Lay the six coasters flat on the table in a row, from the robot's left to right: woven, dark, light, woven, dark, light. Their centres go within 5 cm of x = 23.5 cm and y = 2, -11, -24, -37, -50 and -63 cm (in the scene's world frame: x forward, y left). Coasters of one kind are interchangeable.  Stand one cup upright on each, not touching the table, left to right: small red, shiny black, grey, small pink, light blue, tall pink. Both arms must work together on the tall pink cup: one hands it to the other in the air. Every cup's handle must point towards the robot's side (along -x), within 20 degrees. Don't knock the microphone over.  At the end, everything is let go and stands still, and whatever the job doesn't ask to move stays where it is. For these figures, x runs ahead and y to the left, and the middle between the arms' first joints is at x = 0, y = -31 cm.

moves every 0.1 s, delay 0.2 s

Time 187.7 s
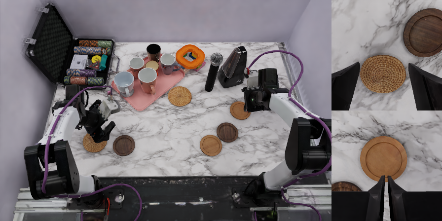C561 R588725379492586550598498519005 L438726349542588525554498416081

L500498499
hold
hold
hold
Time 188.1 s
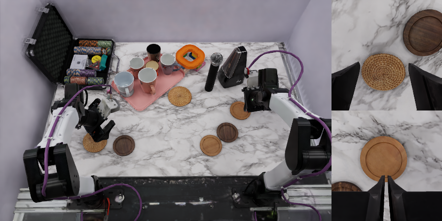C561 R588725379492586550598498519005 L438724349541587526555499416081

hold
R499508501
R498515501500499500500
R498519501
R499519501
R499513504
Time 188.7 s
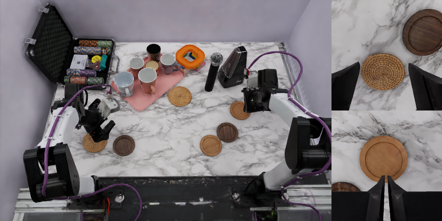C561 R588727379492587549598499519005 L438724349541588525555499416081

R499510506503499499500
R499509507503499500500 L506501500500500500493
R499511506 L511501500500500500493
R499511505 L526501500500500500494
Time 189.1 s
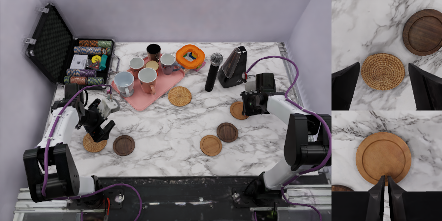C561 R588732378492587548598499519005 L438724349541588525555499416080

R499510504 L536502499
R499510503 L540503498
R499510498 L541506496499497499500
R500510494 L540507497499495500500
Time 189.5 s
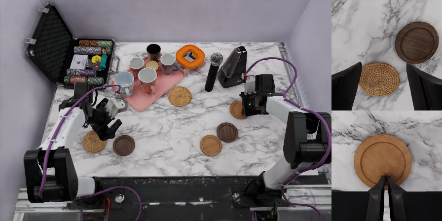C561 R588733379492586550598498520005 L447723349542587525551500414074

R501510491 L541508499499495500500
R504510481 L542507499500495500500
R507510472 L541507501500494500500
R510510464497500500500 L540508501500494500500
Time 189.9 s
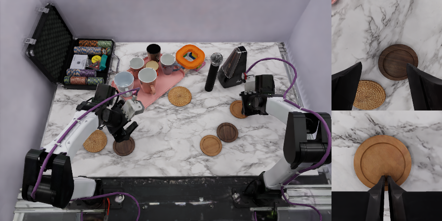C561 R588733380492585552598497520005 L461723347543587523549499413074

R511511453494500500500 L541509502499494500500
R511511446493500500500 L542509504499494500500
R509511443493500500500 L543506507500495500500
R506511440492500500500 L546502510502495499500
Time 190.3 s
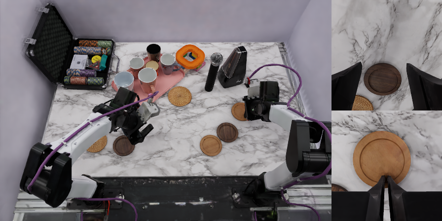C561 R591733374491583555598497520005 L475724345542588522549498413074

R502510440492500501500 L548498512504495499500
R499510441492499501500 L549499512504495499500
R497510445492499502500 L549500511503495499500
R496511449492499502500 L549501511503495498500
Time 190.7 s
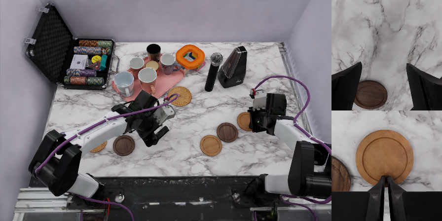C561 R594733361493583556598495519005 L488725344541589521548498413074

R495510453493499502500 L548501510502496498500
R495510463493499502500 L548501509503496498500
R495510470493499502500 L549501509503496499500
R495510478493499503500 L549501508503496499500
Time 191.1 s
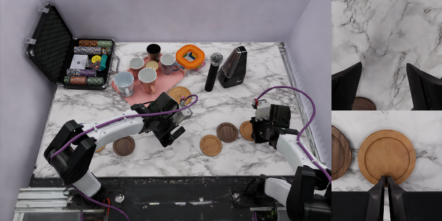C561 R594733351494583555598495519005 L503726344541589521549498413074

R496496484493500503500 L550502508502497499500
R496483487493500503500 L549502507502497499500
R496471490494500502500 L547504506501497499500
R502458500497500502500 L545505504501497500500
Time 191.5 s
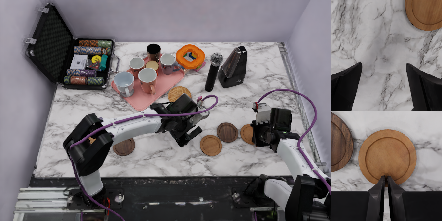C561 R594733347493584553598496520005 L518725344543588522548498412074

R508451509 L545506502
R512450510 L544506502501497502500
R514454510 L544507502501498502500
R515458509499498502500 L543508502500498502500
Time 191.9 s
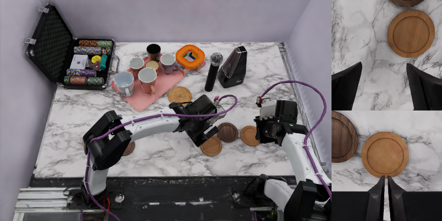C561 R595722347493586551598496519005 L534725344544587522548498412074

R516460509498498502500 L542508502500498502500
R517459511499498502500 L536509502500498503500
R517458512500497502500 L531509501500498503500
R515461511500497503500 L525509500500498503500
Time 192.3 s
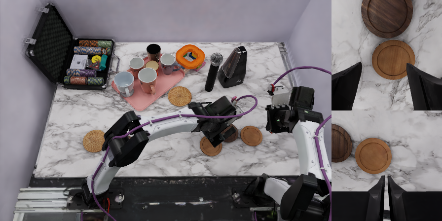C561 R602710351495586550598496517005 L549725344545587522547498412074

R509471506500497503500 L516510501500497503500
R506475505500497503500 L507510502500497503500
R504478504500497503500 L500510503501498503500
R505476506501498502500 L498509504501498503500
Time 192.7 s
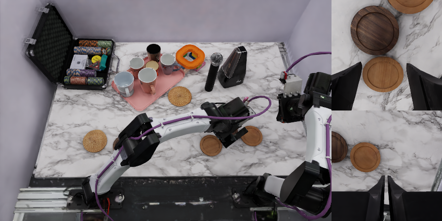C561 R608700355495587550598496517005 L558725343545587522547497412074

R505477507502498502500 L500508505
R503481505502498502500 L501507505
R502483504501499502500 L502507505
R502485504 L501507504
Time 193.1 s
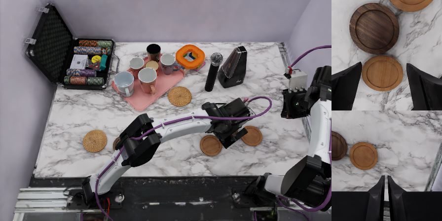C561 R611695356494587549598497518005 L557726343543588522548498412074

R501485505502499502500 L500506502
R502484505502499502500 L500502502
R502484505503499502500
R501486505503499502500
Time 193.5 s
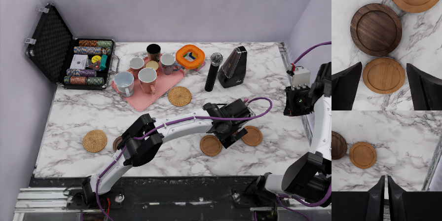C561 R612693357494587548598497518005 L557728344541588523549500413074

R499490503503499502500
R497492503502499502500
R497492503502499502500
R498492504503499502500
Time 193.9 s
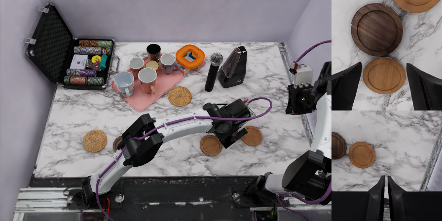C561 R613691357494587548598497518005 L557728344541588523549500413074

R498491504503499502500
R498492504503499501500
R499494502
R499498501
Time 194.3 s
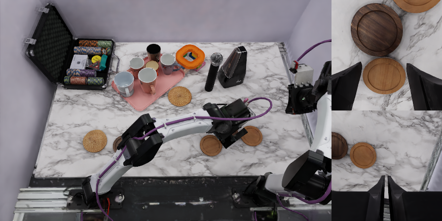C561 R613690358493587549598498518005 L557728344541588523549500413074

hold
hold
hold
hold
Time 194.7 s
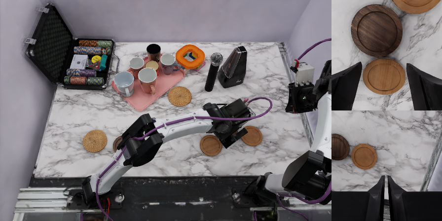C561 R612689358492586550598499519005 L558728344542588523549500413074

L498507499
L497515498
L496519497
L494521497
L497516498
L499513499
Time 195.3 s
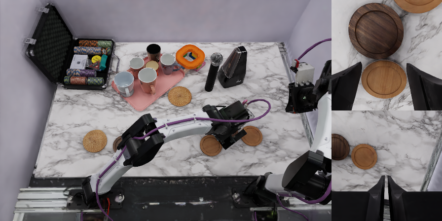C561 R612689358492586550598499519005 L557731344542588523549500413074

L498514499
L497517498
R495500502500499500525 L496519498
R490500504500499500525 L496520498
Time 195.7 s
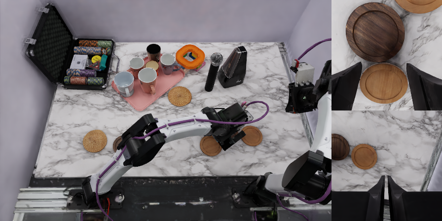C561 R612689358492586550598499519005 L558734344543587524549500413074

R477500508500497500518 L495518497
R465500512500496500500 L495516497
R460500514501497500500 L494514497
R459500515501499500500 L489512494499501502500
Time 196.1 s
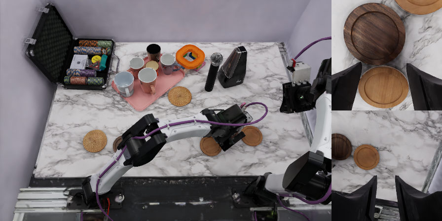C561 R609689359489586549597499523030 L558736344544587524549499413074

R461500515502501499500 L482512490499502502500
R461500514502501499500 L477511487498502503500
R461501515502501499500 L469510484498509504500
R462501515502502500500 L462510482497516506500
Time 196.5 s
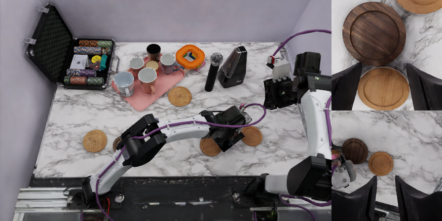C561 R594689363484586548595499532030 L558737344546585525549500413074

R462502517502502500500 L458510479497523507500
R462501519502502500500 L458510479497528507500
R461499521503502500500 L459510482498531507500
R460497522504501500500 L460509482498532507500
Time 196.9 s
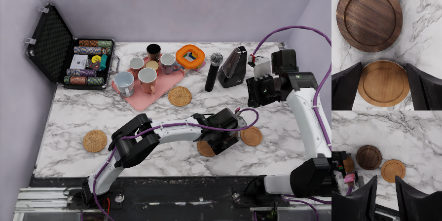C561 R580690366481587547593499538030 L552737341549584521539500408074

R460497522504501500500 L458510481498533507500
R459497521504501500500 L456509480498534507500
R459498521504501500500 L449510481498533507500
R459498521504501500500 L444509482497532507500
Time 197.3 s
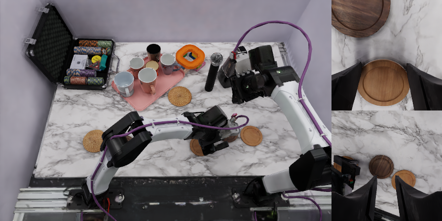C561 R567690370478586545590500543030 L544737340553584508514501401074

R459501523504501500500 L439510485497528507500
R459504525504501501500 L437510488497524507500
R460506526504501501500 L438509489497520507500
R462509527504500501500 L438509490496517507500
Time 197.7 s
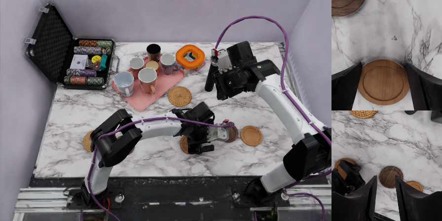C561 R553690375476586545588499548030 L533736340553585497489503401074

R463511529504500501500 L439509491496515507500
R464512530504500501500 L440509491495514506500
R466517532504500501500 L442509491495514506500
R468520533505500501500 L443509490495514506500
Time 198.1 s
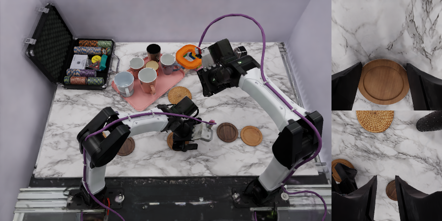C561 R541695381474586543585499552030 L520736344551585492477504403074

R470521532505500501500 L446509489495513506500
R472523533505499501500 L454509486494512506500
R472523535506499502500 L462508484494510506500
R474523535506499502500 L469508483494508506500
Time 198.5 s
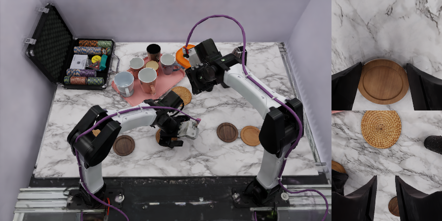C561 R532703389473587542583500555030 L508736347550586488470505405074

R474525534505498502500 L476500481494506506500
R473524533505497502500 L481492480494505506500
R474522531505496502500 L484486480494503506500
R478516523505496501500 L488483483495503504500
